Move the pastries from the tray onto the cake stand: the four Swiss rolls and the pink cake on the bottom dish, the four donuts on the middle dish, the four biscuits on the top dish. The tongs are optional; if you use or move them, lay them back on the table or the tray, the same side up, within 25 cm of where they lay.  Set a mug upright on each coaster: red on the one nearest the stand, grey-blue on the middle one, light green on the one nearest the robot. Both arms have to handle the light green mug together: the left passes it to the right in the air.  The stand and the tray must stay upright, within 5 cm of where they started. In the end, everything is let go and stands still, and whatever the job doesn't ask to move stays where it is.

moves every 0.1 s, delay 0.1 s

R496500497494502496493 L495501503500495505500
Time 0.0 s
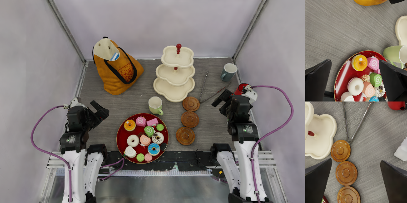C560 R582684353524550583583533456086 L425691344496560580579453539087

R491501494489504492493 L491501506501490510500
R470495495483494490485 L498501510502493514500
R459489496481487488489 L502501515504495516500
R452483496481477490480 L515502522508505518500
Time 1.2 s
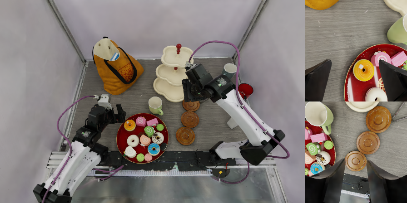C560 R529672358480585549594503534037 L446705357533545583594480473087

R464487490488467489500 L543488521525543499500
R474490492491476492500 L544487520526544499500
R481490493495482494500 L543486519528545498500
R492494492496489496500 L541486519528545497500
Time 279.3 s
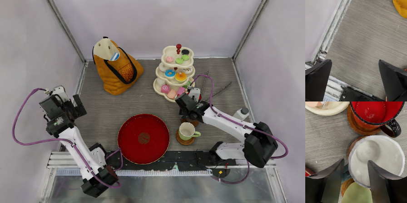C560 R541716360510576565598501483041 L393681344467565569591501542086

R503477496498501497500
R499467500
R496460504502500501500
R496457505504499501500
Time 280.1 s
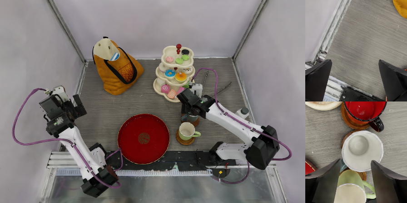C560 R547703356512578561599494489057 L393681344467565569591501542086

R549449487515481503521
R549459484514479502512
R540471487511480500515
R531476491510481500508
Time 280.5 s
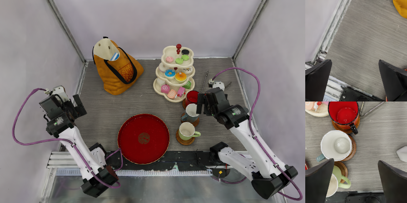C560 R567689350503569573600500496081 L393681344467565569591501542086

R519478494510480500505
R515479497511481501500
R512478498512482501500
R511475499513483500500
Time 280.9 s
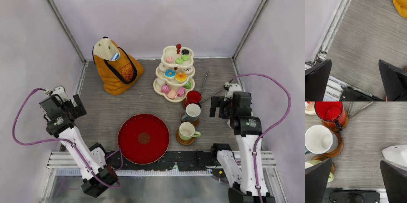C560 R578687346499566575600501501085 L393681344467565569591501542086

R513474501513488499500
R517471503513492498500
R510472506512493497500
R502475509510492497500
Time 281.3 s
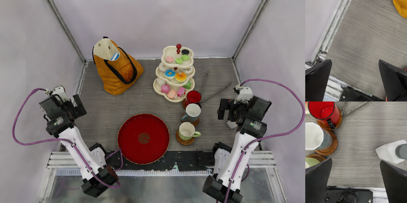C560 R586685344499564577600503499085 L393681344467565569591501542086

R494479510509491496500
R494479509509492496500
R496478509509494496500
R497478509509495496500
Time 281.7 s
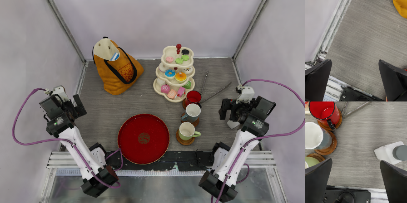C560 R585684344495563578600503505085 L393681344467565569591501542086

R499481508508497497500
R500488506506498498500
R501493505504499498500
R502495503503500498500
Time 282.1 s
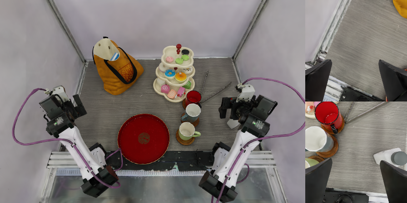C560 R584680346493559581600501508085 L393681344467565569591501542086

R502497502
R501498500
hold
hold
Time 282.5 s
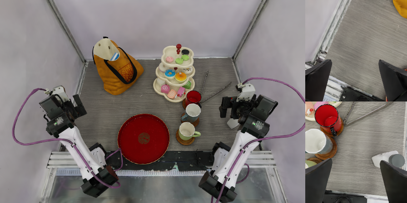C560 R584679346494557582600499508085 L393681344467565569591501542086

hold
hold
hold
hold
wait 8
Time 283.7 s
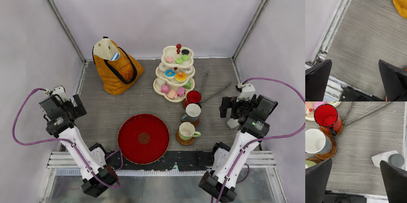C560 R584679346494557582600499508085 L393681344467565569591501542086

done
